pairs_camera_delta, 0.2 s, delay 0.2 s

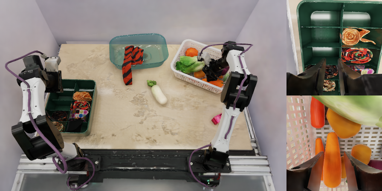R 376 -107 1104, -38 26 88, 45 -79 43, 40. L -406 -30 925, 0 -3 100, 100 0 0, 24. Camera 977, 0 -48 -88

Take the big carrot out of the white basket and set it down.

R: position x=-3 y=+10 z=+17 rotation rx=-1.4 ry=+0.7 rz=+0.1 grip=+1 | L: position x=+0 y=+0 z=+0 grip=+1
